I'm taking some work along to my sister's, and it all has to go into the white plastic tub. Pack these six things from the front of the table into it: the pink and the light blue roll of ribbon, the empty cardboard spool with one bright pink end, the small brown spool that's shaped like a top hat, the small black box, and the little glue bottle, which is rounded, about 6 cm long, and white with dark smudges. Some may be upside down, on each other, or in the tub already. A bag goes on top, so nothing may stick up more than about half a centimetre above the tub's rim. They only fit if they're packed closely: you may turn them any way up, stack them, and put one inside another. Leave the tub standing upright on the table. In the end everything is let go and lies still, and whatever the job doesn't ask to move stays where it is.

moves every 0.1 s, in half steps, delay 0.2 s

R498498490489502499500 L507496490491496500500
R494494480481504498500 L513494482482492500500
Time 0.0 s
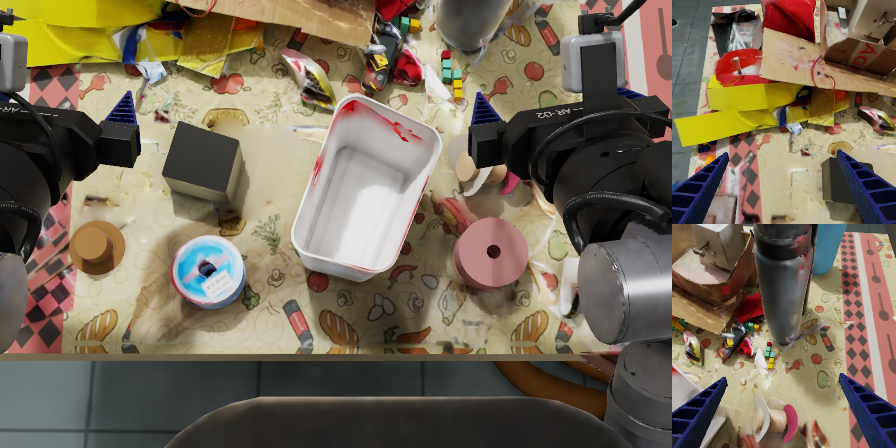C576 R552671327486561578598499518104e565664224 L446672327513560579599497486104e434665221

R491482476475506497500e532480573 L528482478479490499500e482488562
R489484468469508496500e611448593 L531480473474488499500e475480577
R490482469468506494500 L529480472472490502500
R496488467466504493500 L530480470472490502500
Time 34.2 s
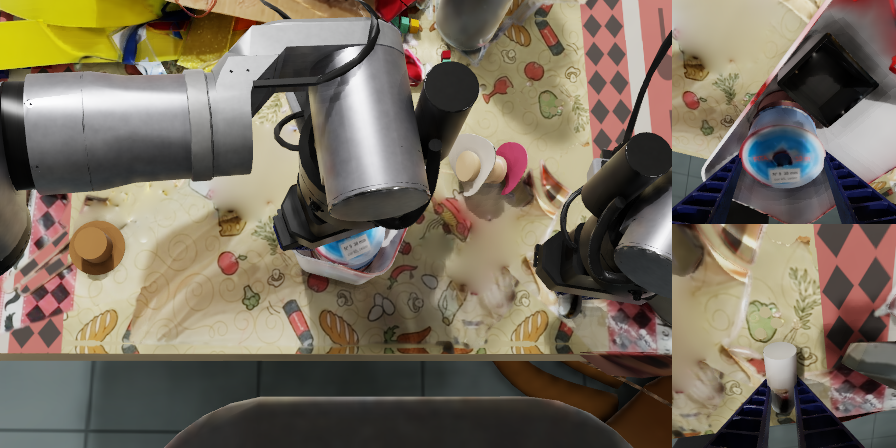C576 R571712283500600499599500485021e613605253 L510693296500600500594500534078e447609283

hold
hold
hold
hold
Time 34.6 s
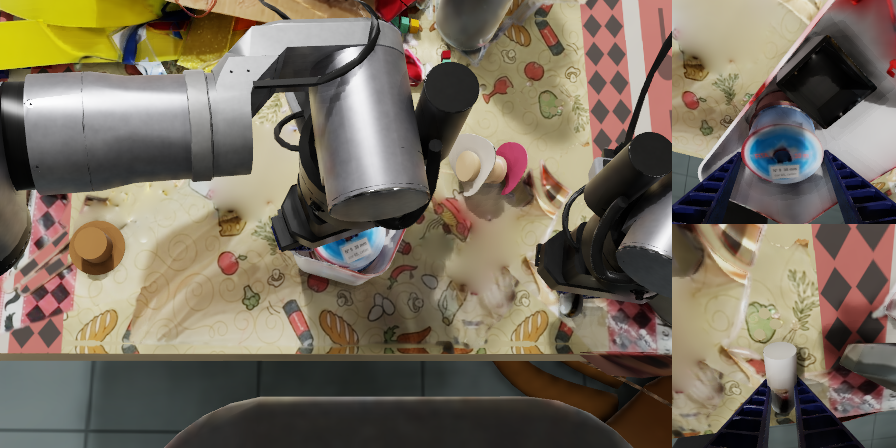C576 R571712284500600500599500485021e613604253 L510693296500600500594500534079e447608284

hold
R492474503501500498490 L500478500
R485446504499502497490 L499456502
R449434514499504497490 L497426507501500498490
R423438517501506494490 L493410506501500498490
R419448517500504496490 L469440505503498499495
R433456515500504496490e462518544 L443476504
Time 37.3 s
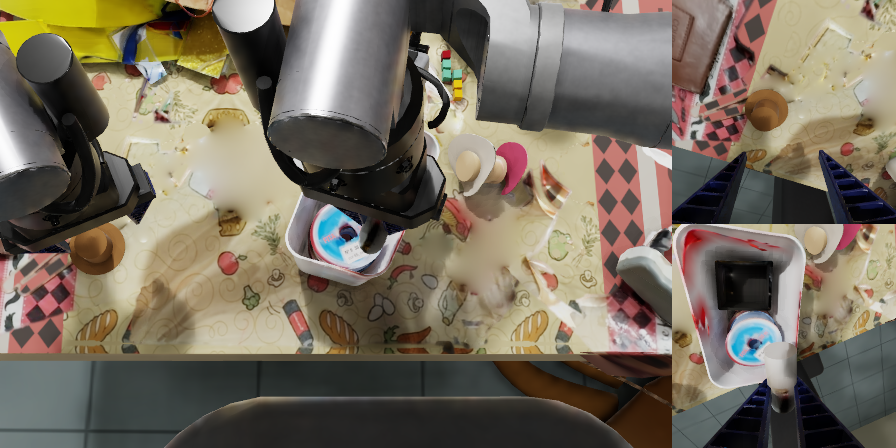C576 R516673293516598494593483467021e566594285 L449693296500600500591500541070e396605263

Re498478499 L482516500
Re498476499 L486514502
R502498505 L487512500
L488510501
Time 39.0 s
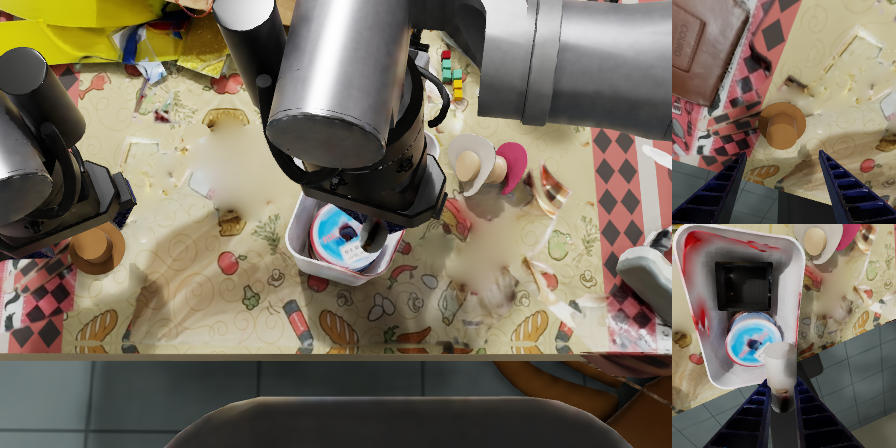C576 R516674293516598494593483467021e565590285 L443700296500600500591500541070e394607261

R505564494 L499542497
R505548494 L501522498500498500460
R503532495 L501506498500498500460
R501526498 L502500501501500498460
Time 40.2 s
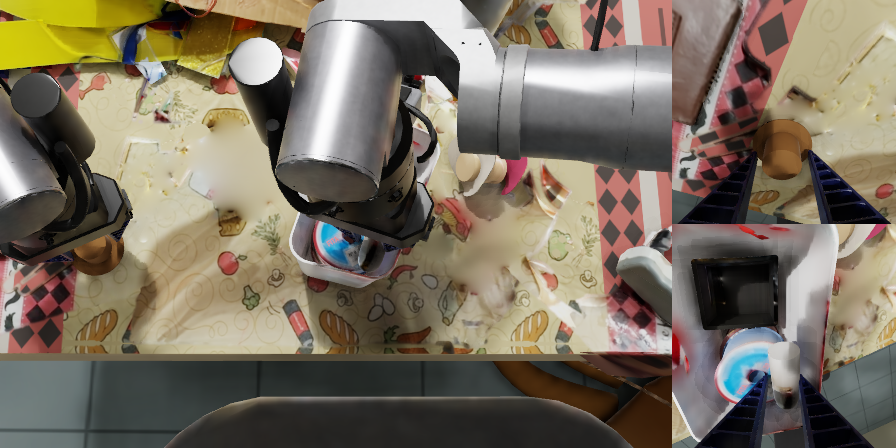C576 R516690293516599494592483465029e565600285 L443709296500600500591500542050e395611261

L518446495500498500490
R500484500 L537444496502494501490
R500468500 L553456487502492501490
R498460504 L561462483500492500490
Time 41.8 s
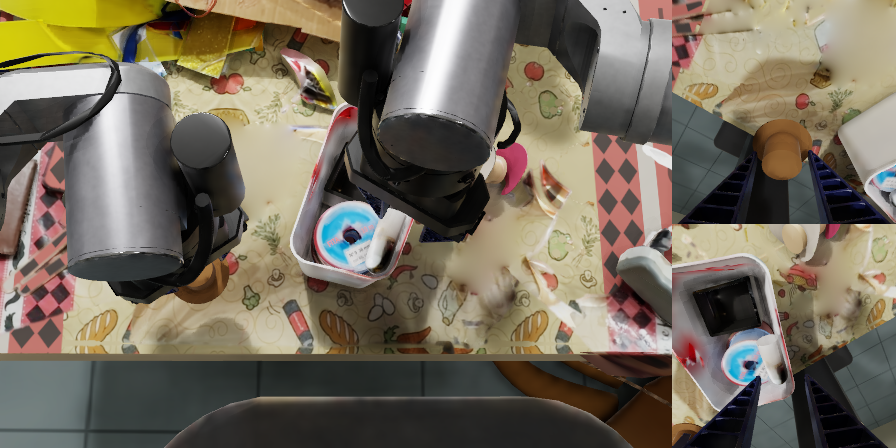C576 R522678294503600494584494446042e581593280 L474686285500600500581500559050e410610274

R512500503501512507500 L535476492
R512502503501512507500 L534476494501496498490
R516500508504518511500 L546468487500490500490
R524502509505522513500 L561462484502490501490e559468526
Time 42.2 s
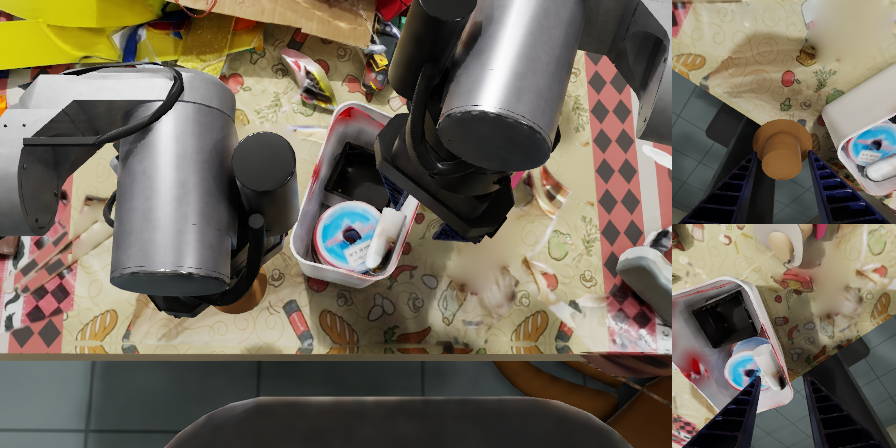C576 R526679296496600495577500436042e589594277 L483680282500600499577500563050e418609278

R513502506503512508500 L534476494e534466516
R517504506505518509500 L533478496502496501490
R525504512508528515500 L546470487500492500490
R522504506505518509500 L535478492
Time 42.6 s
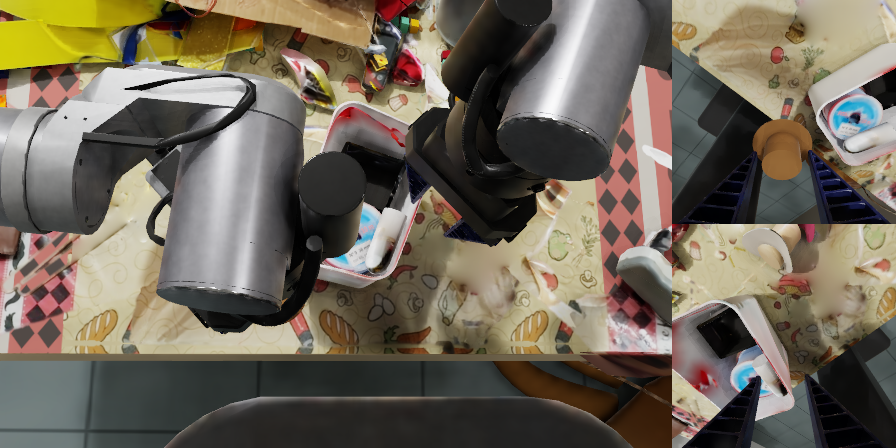C576 R529679297488599499568508427042e597594272 L493675279500600500573500568050e426605281

R518506504505518509500 L510492502e509474504
R523508511509528513500 L498498504e501472503
R535514510511532514500 L497498507
R531514510513530515500e544506445 L498500504
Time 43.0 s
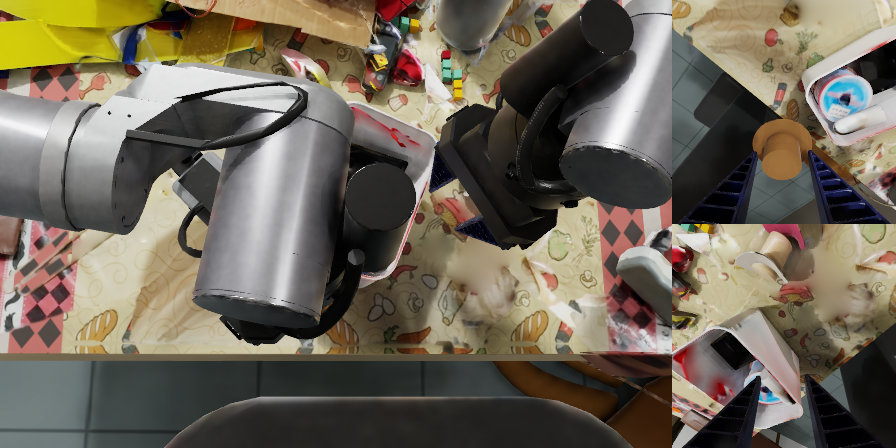C576 R534680299480598507553517417042e605593264 L498671277501600499572500570050e431602283

R531516508511530514500e538506447
R528518507512532512500
R530520507515532511500 Le502482501
R529520505514530513500 Le502482501
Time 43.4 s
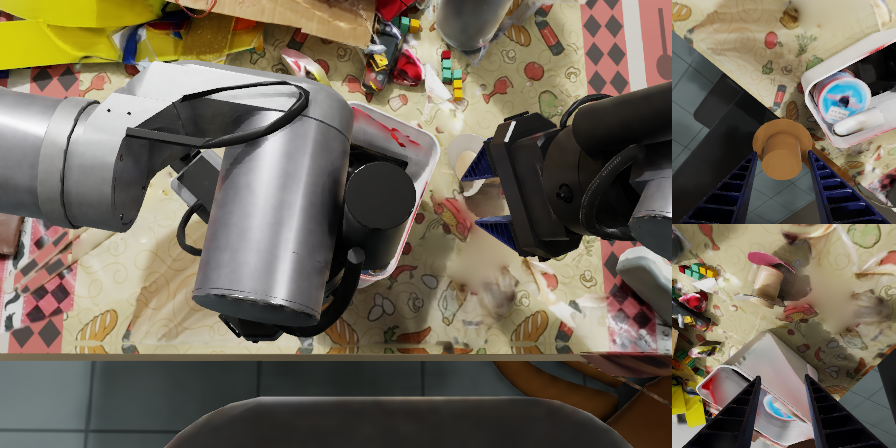C576 R540683302473594522529530409042e614593253 L498671277500600500572500570050e431600283

R530522503513530510500
R528522502513528510500
R514514498507516508500
R513512500506514505500
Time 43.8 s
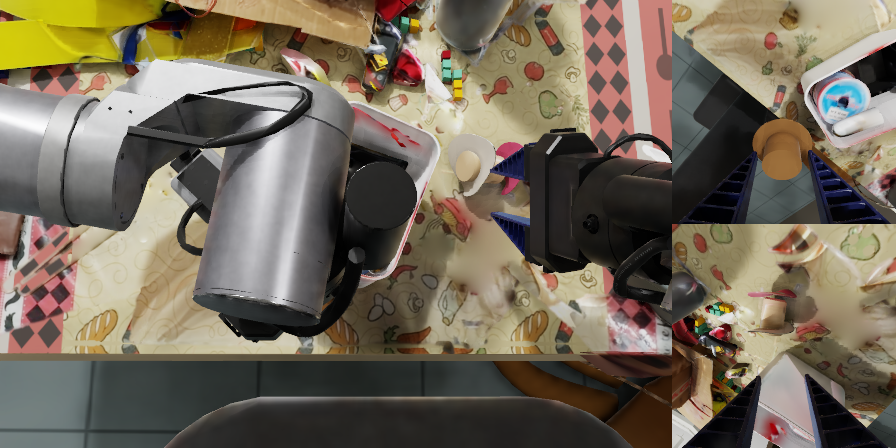C576 R547687305473588539504541409042e618594245 L498671277500600500572500570050e431598283

R514508509508518506500
R515512501506516505500
R512508503506512505500
R505504498503506504500
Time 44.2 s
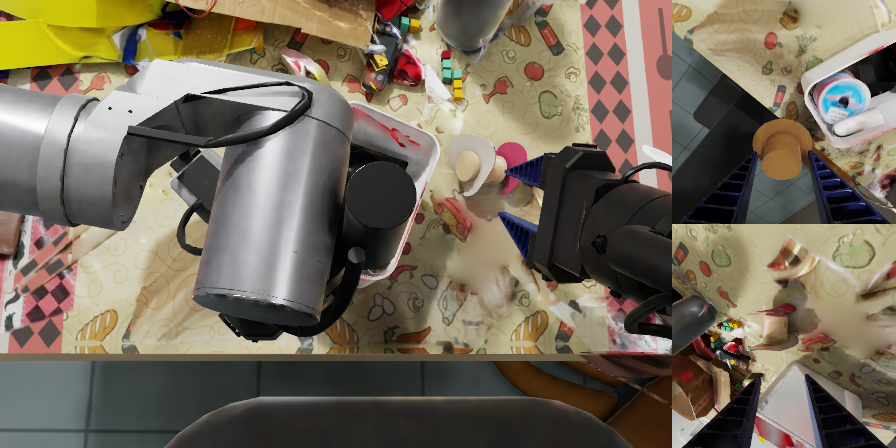C576 R550689306474584547490546412042e620596241 L498671277500600500572500570050e431598283

R506502501504504502500
R507502503505508503500
R507506503504510502500 Le500488500
R507506503504508502500 Le500488500
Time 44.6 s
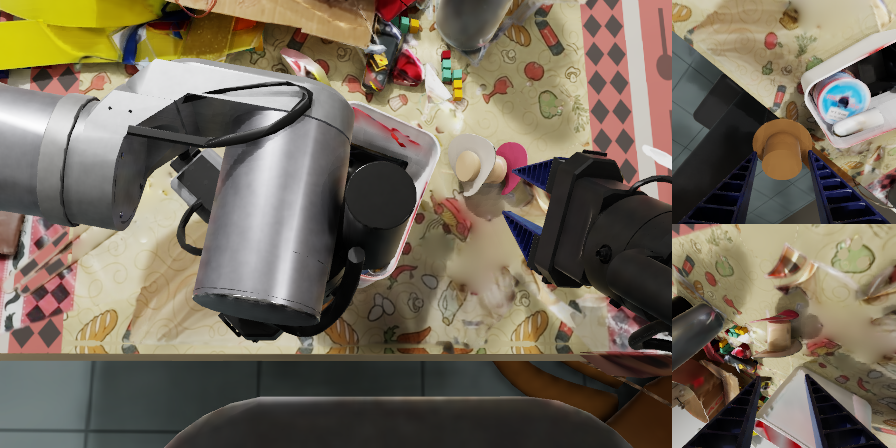C576 R552690306475582552484549414042e621598239 L498671277500600500572500570050e431598283

R505504503505506504500
R503504499
hold
hold
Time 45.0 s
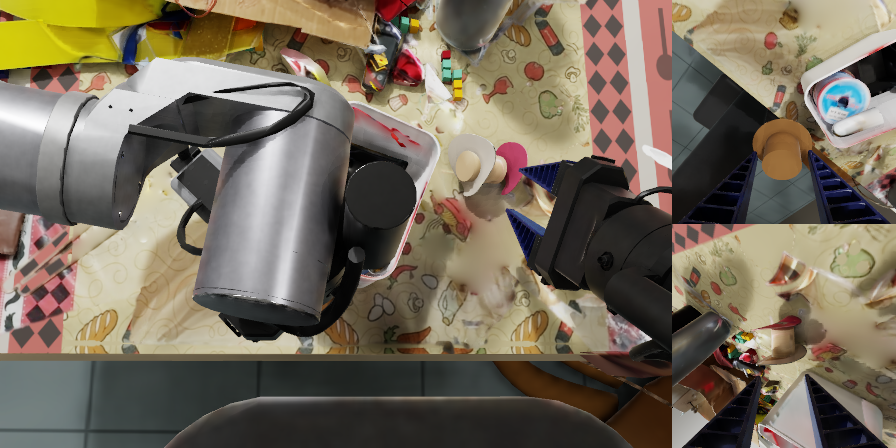C576 R553691307476580555478551417042e621600237 L498671277500600500572500570050e432597283

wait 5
R496518514 L511504527500498500490
R489538528 L523508553500496500490
R488542530 L529510565502494501490
R492536527499500497500 L529510565502494501490
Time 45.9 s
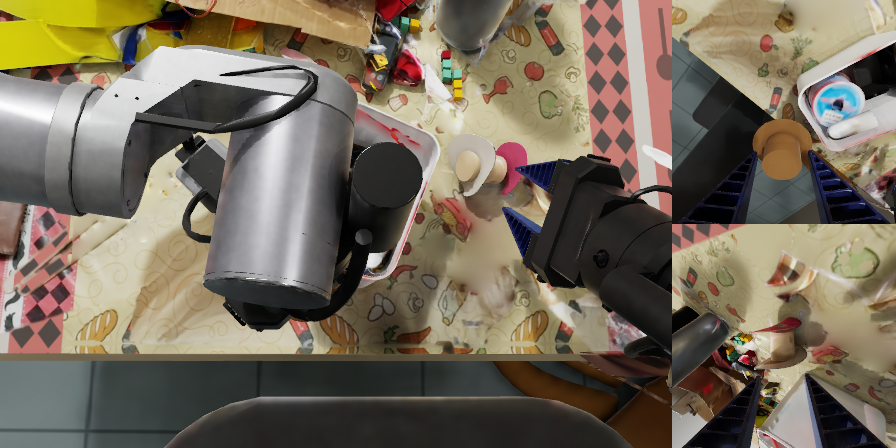C576 R552694308476580555478551417042e620602238 L500672281500600500571500570050e433597284

R493530523 L524510556
R494528522 L516534541500496500490
R494530522 L511556532
R497520516 L504546515
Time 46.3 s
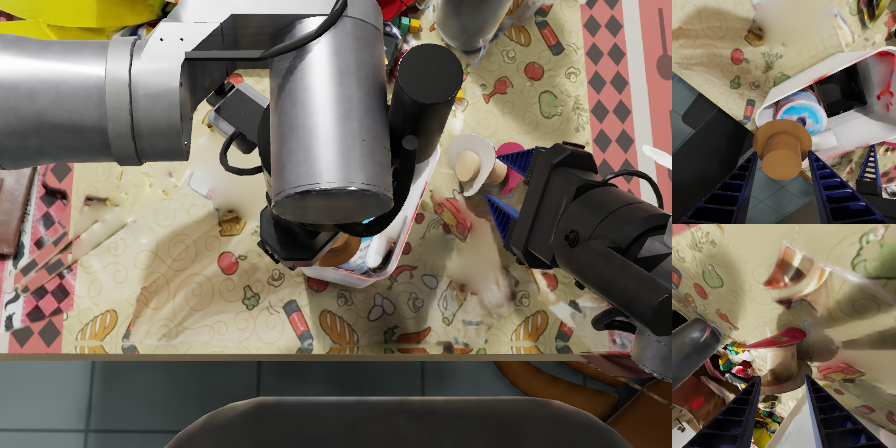C576 R550702314476580555478550416042e618610242 L505675293500600501569499572050e439599284

R498516514 L502534505
R495520515 L502536501e504532497
R496512509500500500460 L499538497e502534496
R498502504501500498460 L500530496
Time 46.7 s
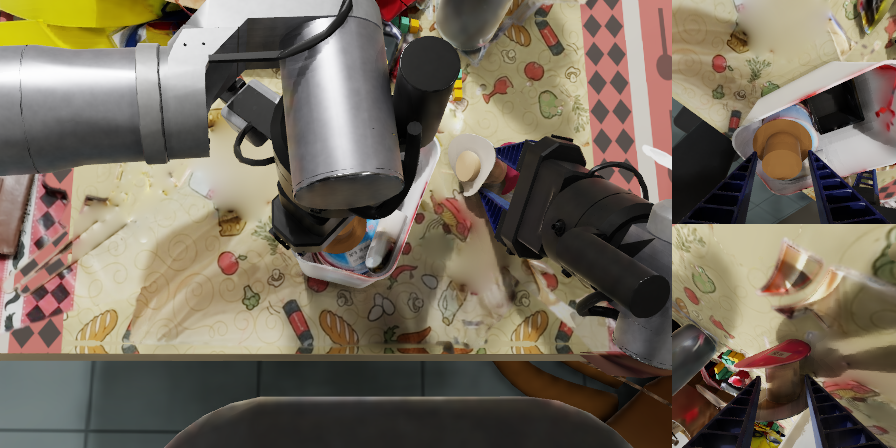C576 R549706317477580555478550416042e615614245 L506683297500600501569499573050e441603284

R499500502501500498470 L501516498498498499514
R500500500500500500470 L499506497500498500508
R500500500500500500470 L501502498500500500505
hold
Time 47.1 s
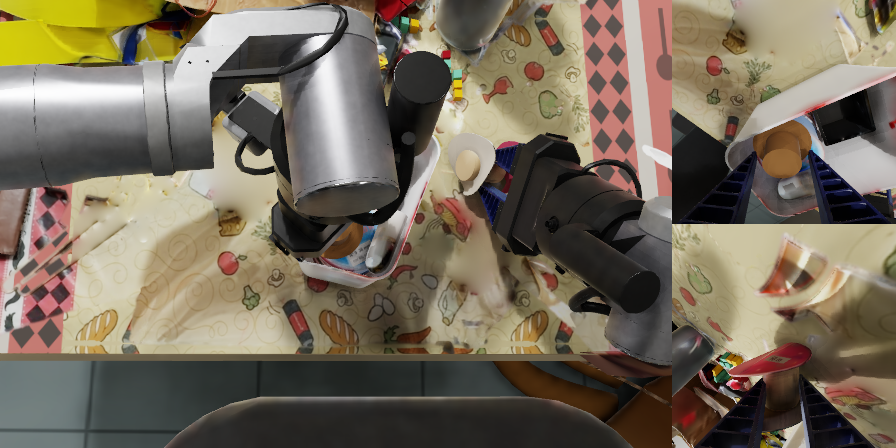C576 R548708318477580555478551417030e615616245 L506688297500600500568500573051e442607284

hold
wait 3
R500478500500494496490 L501474498
R501458498501488489490 L500450500
R497458501502480486490 L475446506
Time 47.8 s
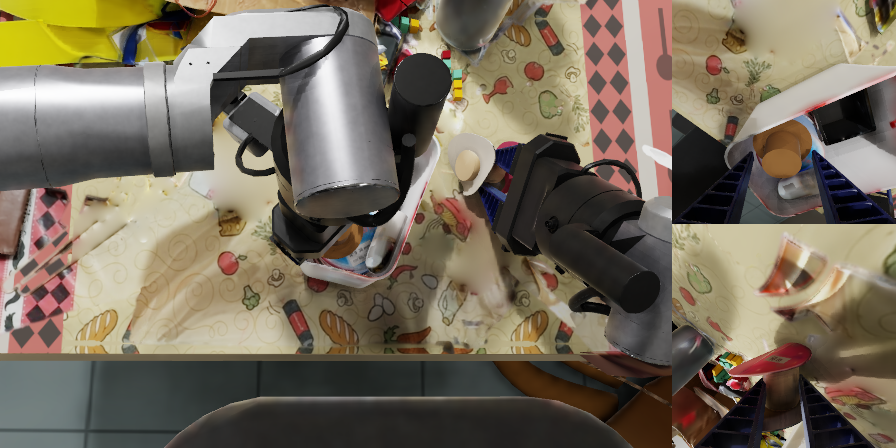C576 R549707317477581554479551416030e615615246 L506688296500600500568500573057e441607284

R496474498501478483490 L449458505502500501500
R500482500501482483490e498486508 L448468502
R498482499502482486490e499488506 L446478501504502502500
R496480498502482487490 L435486502
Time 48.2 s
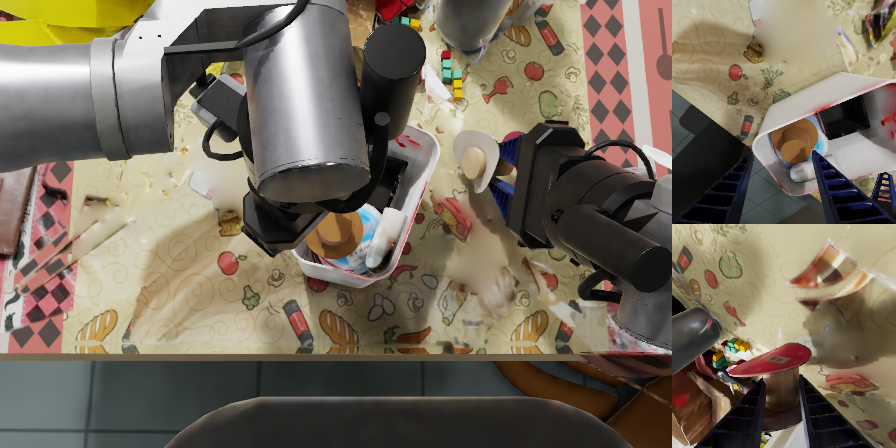C576 R549701317479583552494552415030e615608248 L501680296499600500568500573057e436602284

R499482497501482485490 L428488501
R498486499501488489490 L453492500501502503500
R498486499502488492490 L453492500
R501484498502484487490 L437490501504502502500
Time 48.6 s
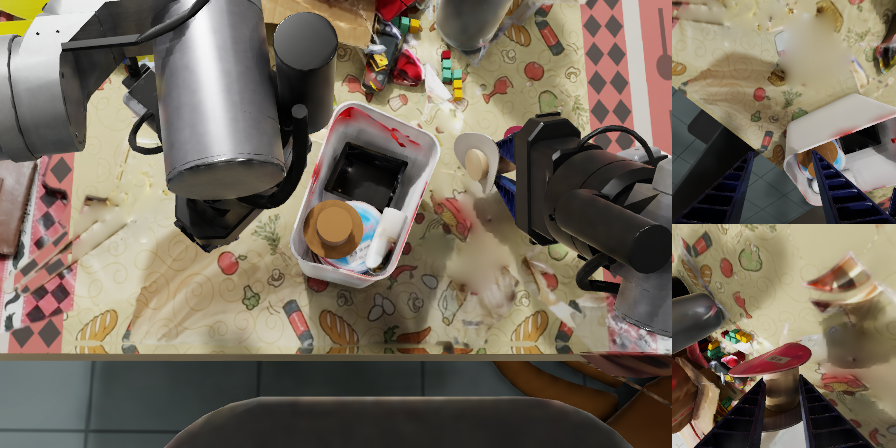C576 R549697317482585550512553416030e615605250 L487676297498600501568500573057e423599281

R500482500501482485490 L428490503
R497486501500488491490 L455492501
R498486499500488491490 L455492501502500501500
R500486496500484487490 L440490500
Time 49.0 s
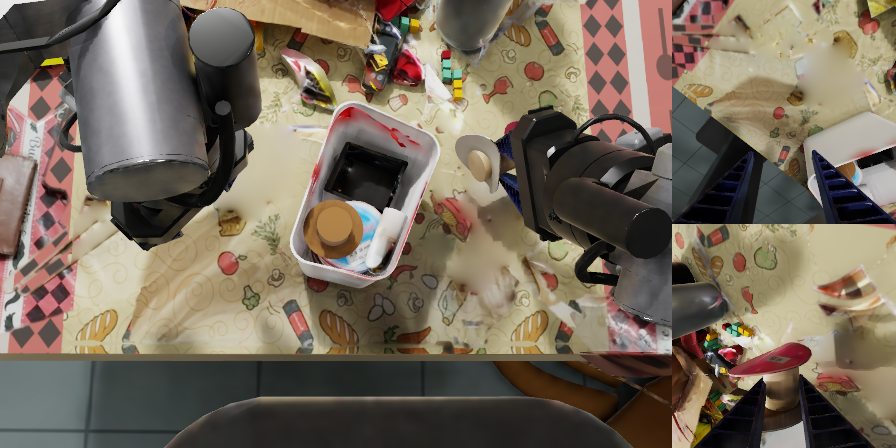C576 R549695316484586549526551418030e614602252 L474674297497600503569500572057e413597277

R498480499501482485490 L428490501501500503500
R498486499501488489490 L455492501e466500477
R496486500502488492490 L455492501e465500475
R495486496499482488490 L439490502504502502500
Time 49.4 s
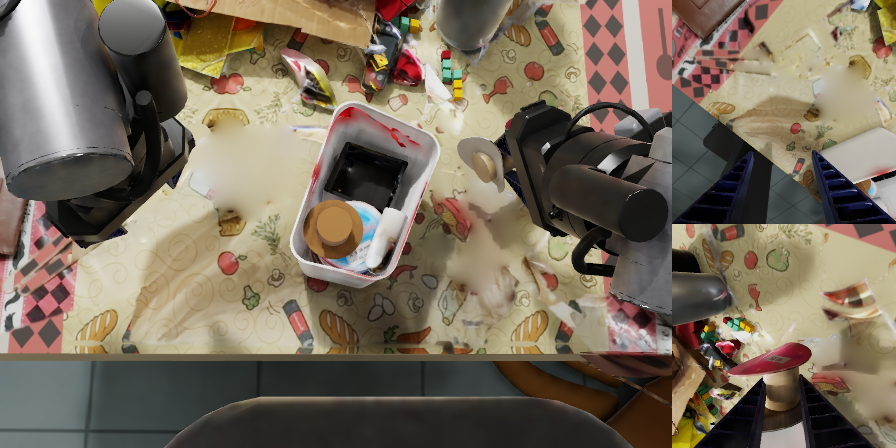C576 R550692316487587547538548421030e613599254 L463673297496600504569500572057e405595272

R496482498500480487490 L428488503
R497486501500486491490 L453492502
R495484497499484488490 L453492502
R497478496500476482490e492496512 L442490501502500501500
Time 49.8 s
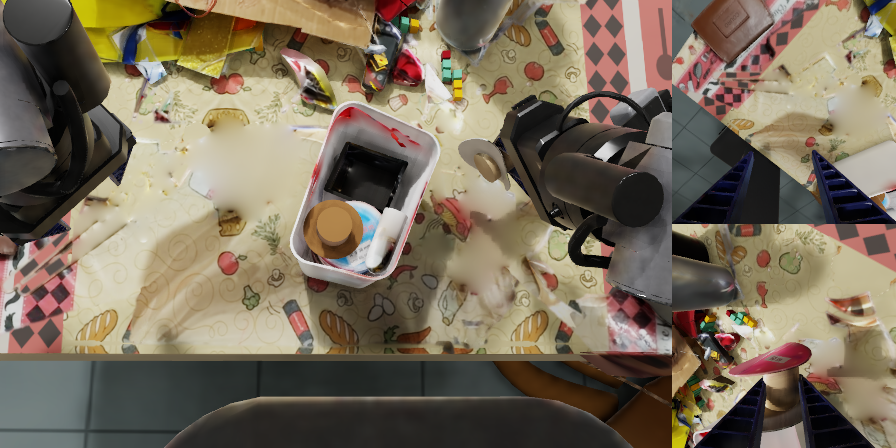C576 R550689316489588546551544426030e612597256 L451671298495600505570500571057e397593265

R494480499500482487490e494498508 L452492504
R493480497500482487490 L484498501
R494474495498472481490
R491470496496468480490
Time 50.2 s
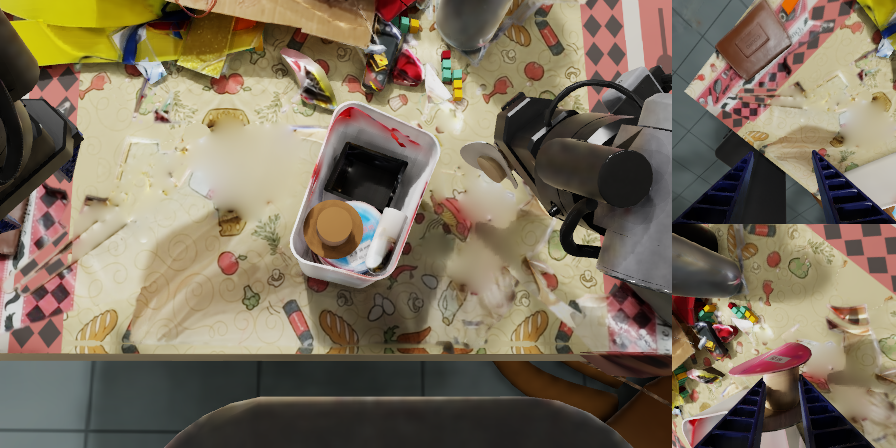C576 R550686315493590544563538433030e611596257 L441670298494600505570501572057e391590259

R492470498497470479490
R494472499497470479490
R492472498494470480490
R492474498494470480490
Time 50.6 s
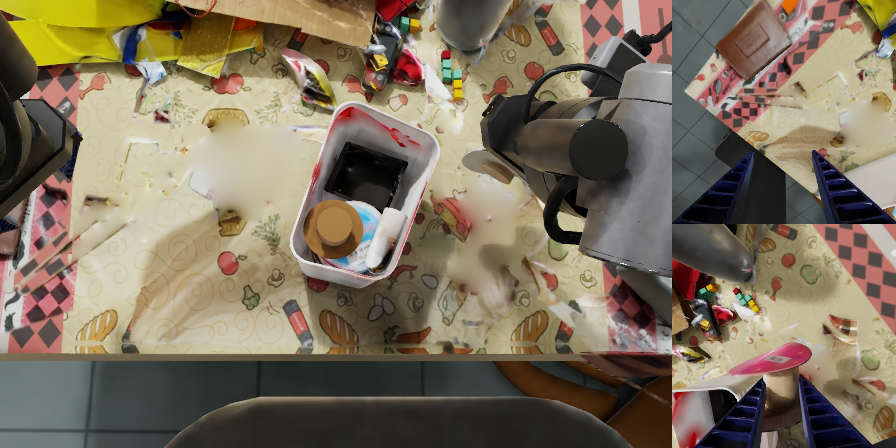C576 R549680313498592540584523450030e607592262 L441670298494600505570500572057e391590259

R491474500496468480490
R489478499495470482490
R487478500493470481490
R485480499493468481490e470502526
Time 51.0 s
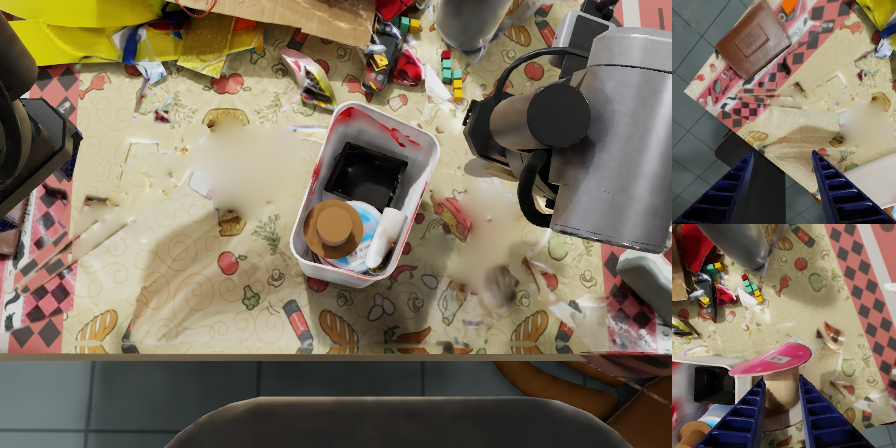C576 R547675312504593536595508471030e603589266 L441670298494600506570500572057e391590259

R484482501493468481490e470504526
R480486500491470482490
R479484503492470483490
R477486502492470483490
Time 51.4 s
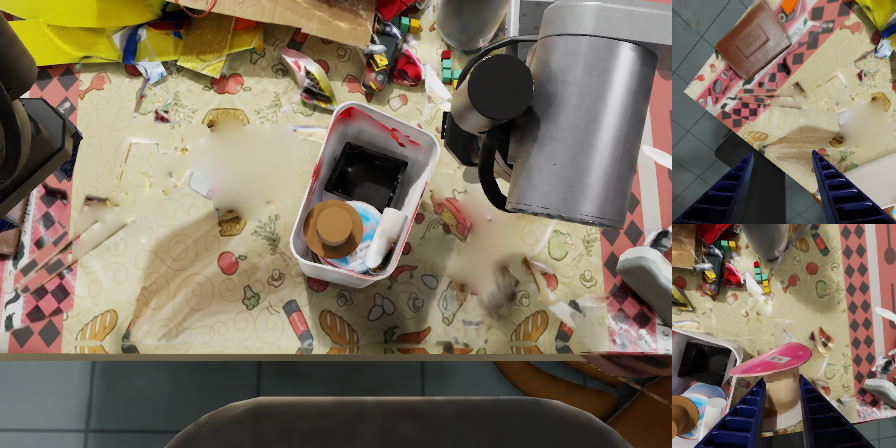C576 R544672312509595531600492494030e596589271 L441670298494600506570500572057e391590259

R478490500491468482490
R475492501490468484490
R474492503490470484490
R474494503488470483490
